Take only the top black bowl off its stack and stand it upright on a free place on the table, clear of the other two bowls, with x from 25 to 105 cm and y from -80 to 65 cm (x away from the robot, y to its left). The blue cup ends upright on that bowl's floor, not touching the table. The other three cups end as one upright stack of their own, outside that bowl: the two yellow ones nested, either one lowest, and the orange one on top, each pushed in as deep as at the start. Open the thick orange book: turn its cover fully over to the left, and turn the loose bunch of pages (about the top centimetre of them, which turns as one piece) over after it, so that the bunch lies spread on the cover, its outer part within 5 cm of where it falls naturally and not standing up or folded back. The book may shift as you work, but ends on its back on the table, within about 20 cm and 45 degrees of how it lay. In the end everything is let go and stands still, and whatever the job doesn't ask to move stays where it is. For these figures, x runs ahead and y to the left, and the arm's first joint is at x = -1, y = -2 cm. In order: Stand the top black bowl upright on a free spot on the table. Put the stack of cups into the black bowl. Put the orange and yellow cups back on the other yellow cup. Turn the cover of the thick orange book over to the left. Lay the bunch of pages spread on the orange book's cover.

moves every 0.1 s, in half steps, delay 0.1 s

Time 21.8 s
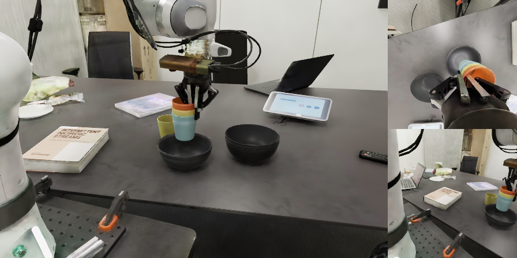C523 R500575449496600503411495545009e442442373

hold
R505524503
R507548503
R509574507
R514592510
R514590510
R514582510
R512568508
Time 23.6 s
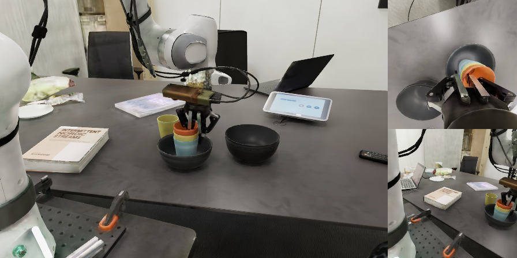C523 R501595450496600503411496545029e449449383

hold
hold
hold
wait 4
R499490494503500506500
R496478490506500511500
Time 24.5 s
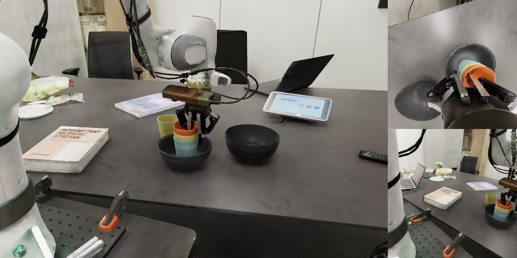C523 R500595450496600502411496545029e449449383

R494470487507500517500
R491460485510502521500
R489464486507502517500
R490470490504502511500
R486478492502502510500
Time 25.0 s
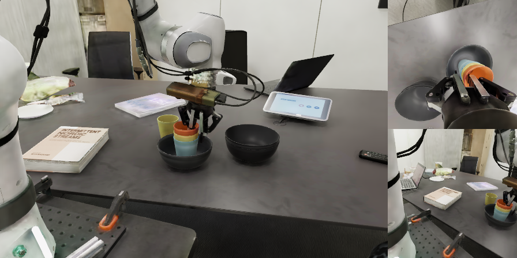C523 R501593448491599506411489545029e450449381

R485484494501502508500
R485486494501502508500
R487486494501502508500
R491486493501500506472
R495490495501500504472
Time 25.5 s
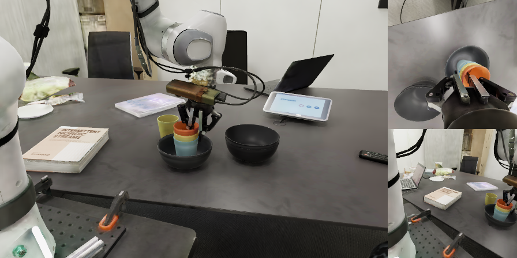C523 R500591448488599506412486545026e450448379

R497494496500500502474
R497500496500500500484
R498502498500500500493
R498504498500500500495
R498504498500500500495
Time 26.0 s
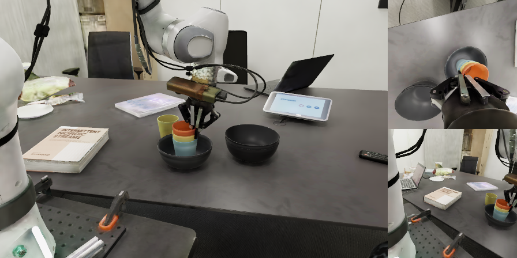C523 R500590448487599507412485545006e449447378

R500502498500500500495
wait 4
R497476494
R494448491
R495412495
R499380496
R495370521
R490372546
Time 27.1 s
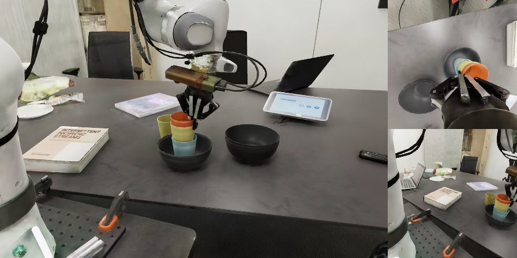C523 R498580448485599508412483544006e446444374

R477412589497502494495
R461454628495502495495
R453488652493502495495
R453510664493504495495
R462520669491504495495
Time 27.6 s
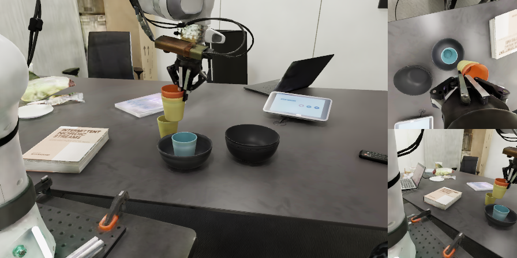C523 R488565468485598510411482543006e441443374

R468522670491504495495
R484534635493504495495
R499544600493504495495
R512538559493504495495
R520526535493504495495
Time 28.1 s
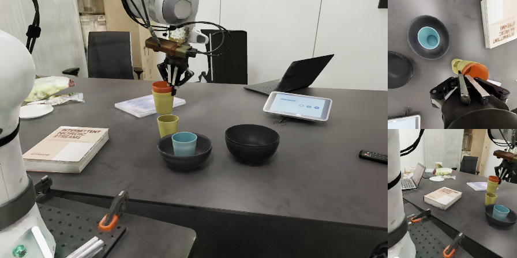C523 R480570488484598509411482543006e444450386

R520512525495504495495
R519502519495504493495
R517500515495504493495
R516500513495504493495
R512502512495504495495
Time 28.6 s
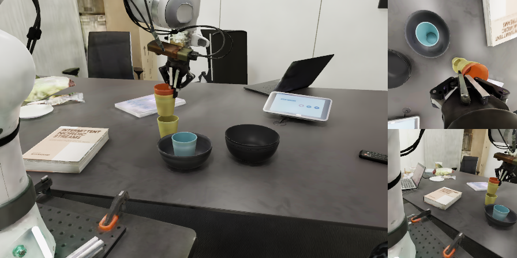C523 R482571490486599508412484544006e445452389

R508504509
R503506506
R501504504
hold
hold
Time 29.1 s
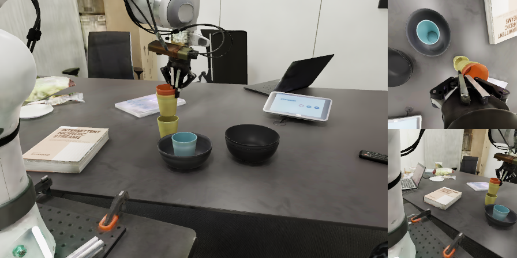C523 R483572492487599507412486545006e445454391

R499496496
R499498496
R499498496
R497498496
R497498496
R497498496
R497498496
R497498496
R497498496
R497498496
R497498496
R497498496
R497498496
R500522500
R503546504
R505572507
R509592517
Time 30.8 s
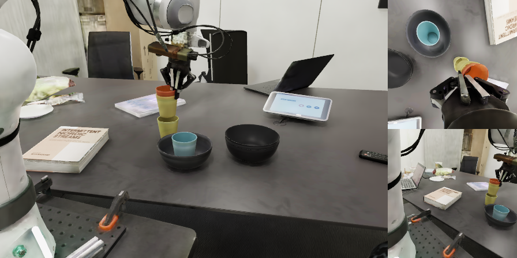C523 R482574490487599505412486545006e446455392

R512594520
R510588521
R509576519
R507564517506498499495
R507544517506498499495
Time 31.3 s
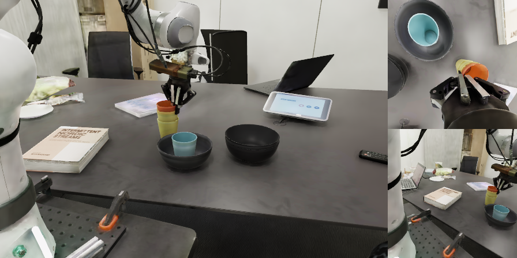C523 R483588490487599504412487546006e448459396

R507530517506498499495
R505518519506498501495
R505512519506498501495
R505512519506498501529
R505512519506498501529
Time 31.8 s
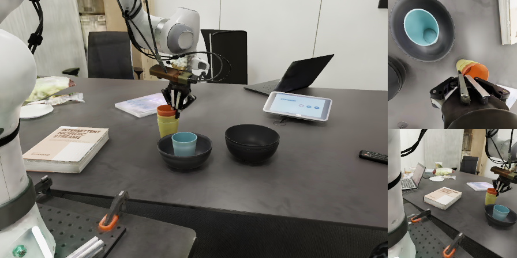C523 R483590490487599505412487546007e448461398

R505512517506498501527
R502512514504500501519
R502508510502500502510
R501504508
R501500504
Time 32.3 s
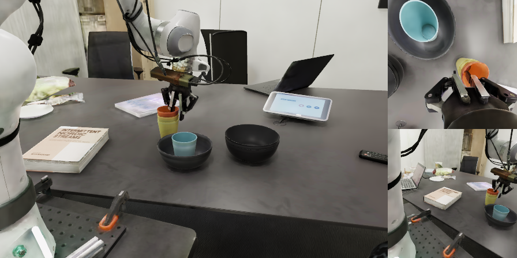C523 R483592492488599507412486545035e449462398

hold
hold
hold
hold
hold
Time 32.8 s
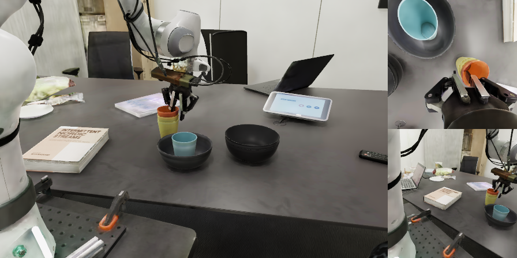C523 R484592493487599507412485545035e449462398

R496474489
R493448481
R491412481
R486380478
R444396457499494508500
R406424437500488514500
R368464417501484520500
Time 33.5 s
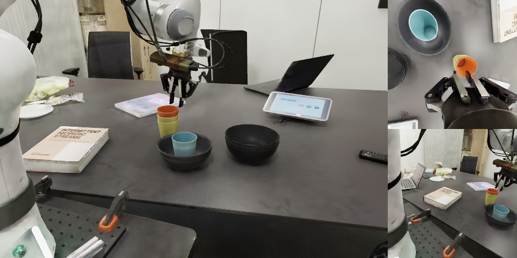C523 R481578493485599509411483543035e446456394

R351490402501480520500
R348500394501480520500
R352502393505480519500
R356502395507480519500
R360504394507480517500
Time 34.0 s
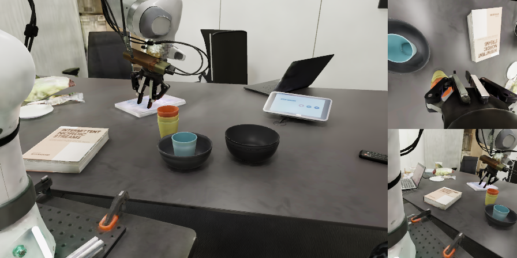C523 R451577480467594508411466529035e440447384

R364512395507480517510
R367520399507480519510
R372528402507480519519
R376536405507478519511
R401534418506482513516
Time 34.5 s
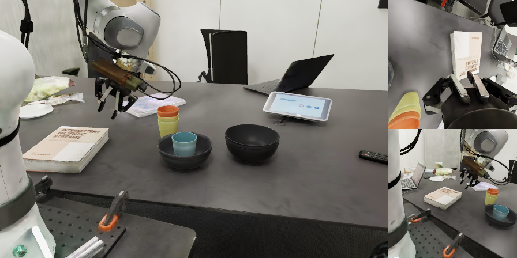C523 R423582466451587506414450515054e435443379

R423528430506486509507
R459516450505492503506
R486506466
R502502475
R507498481
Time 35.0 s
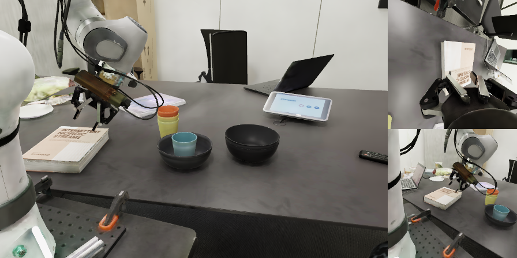C523 R413585460445583504417445507062e433443379

R507498481
R507498481
R507498481
R504498485
R503498491
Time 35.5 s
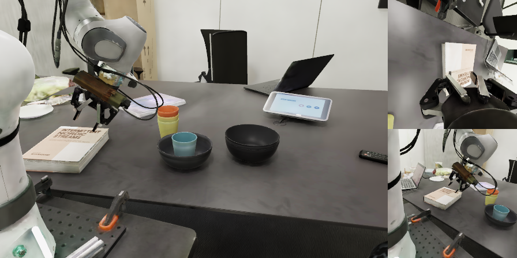C523 R413585458446584505416446508062e433442378

hold
hold
hold
R498502502
R498502502
R498502502
R498502502
R498502502
R498502502
R498502502
R498502502
R498502502
R498502502
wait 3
R501532504501500504500
R503560506499500508500
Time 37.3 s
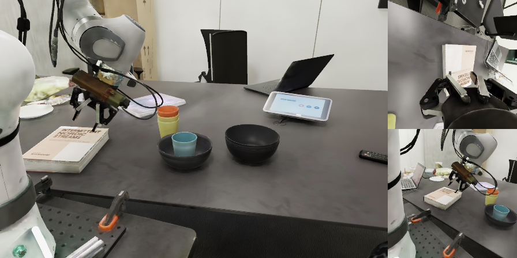C523 R413585457447584505416446508062e433443379

R501592508500500510507
R502614510500500510507
R498612513501500508505
R494600515
R494564515
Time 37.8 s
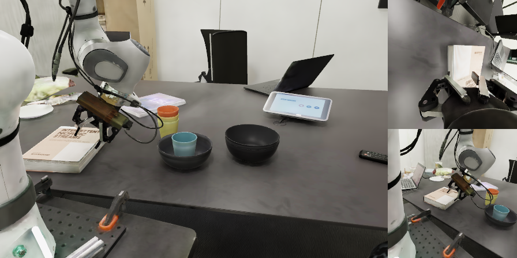C523 R413603456443582505418443509069e439450389

R497532517
R487508518
R477496518
R466492516
R460492513
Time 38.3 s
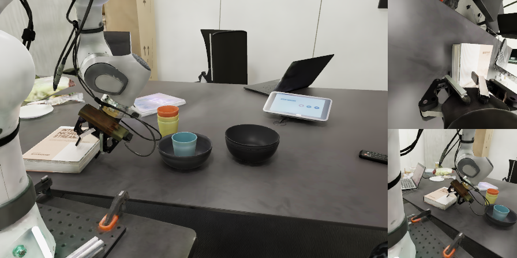C523 R411608457442581505419442509068e441455394

R469494509
R481496507
R490484504500500502500
R494472503501500506500
R494458503502500510500
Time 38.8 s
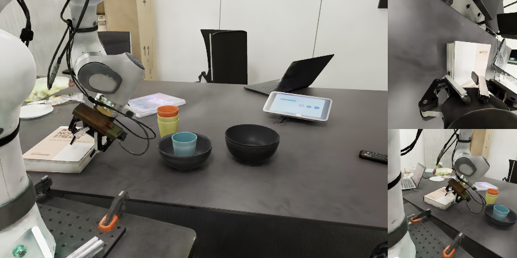C523 R407607458442581505419442508068e440454394

R494446503502500512500
R494430503502500524491
R496418503503500532491
R480416503505500542484
R464418504506500550492
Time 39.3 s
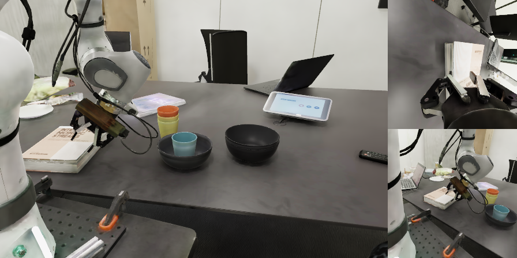C523 R408601458435576506424435508058e441453392

R446428505506498550488
R434436507506498550495
R442454508504496536500
R457468507504496526500
R481484505503496516473
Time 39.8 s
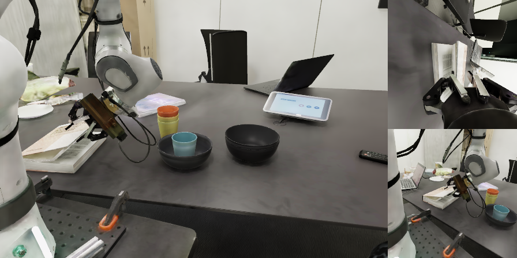C523 R402593458419559508442419507046e446453390

R497490505502498514473
R499490504502498512460
R494488503502498510466
R490484504502496510476
R489482504501496508478
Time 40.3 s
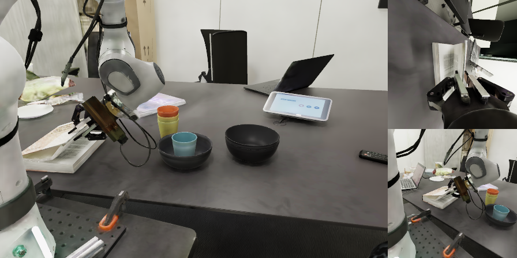C523 R403594458418557509443418507023e448455391

R489482504501496508478
R489482504501496508478
R490484504501496508490
R492488503501496506490
R496494501
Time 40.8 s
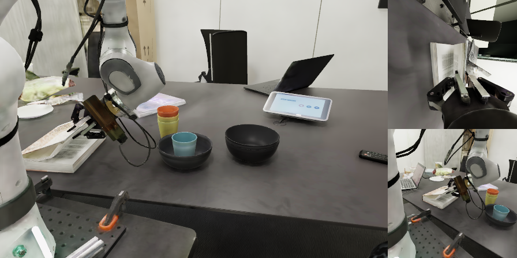C523 R402592459416554508446416506022e448455391

hold
R492482499499498496490
R486460498499500492490
R511452496498500488490
R539448491498500486481
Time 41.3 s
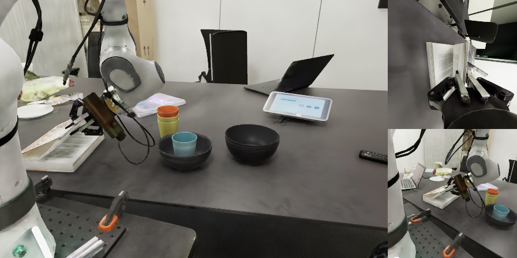C523 R400589460416553507447415504018e448454390

R571458486497502484483
R594464482498504486483
R612470479496506489483
R618472480496506489490
R619474482496506490490
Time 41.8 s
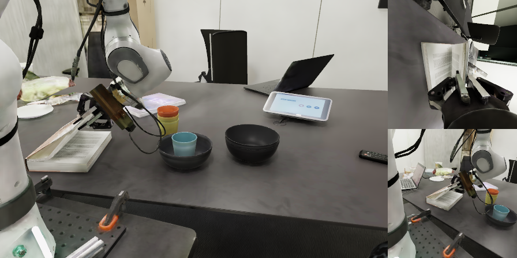C523 R411585459419558506442418503017e448451386

R615474484496506490490
R607474488496506490490
R600474489496508490490
R574476491494508491490
R550478494495506493490
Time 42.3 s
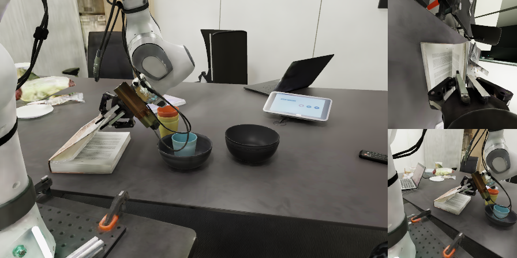C523 R428584457420560506440420503017e451451384

R530480495495506495490
R521480494495506495490
R519480495495506495490
R519480495495506495490
R517482495495506495490
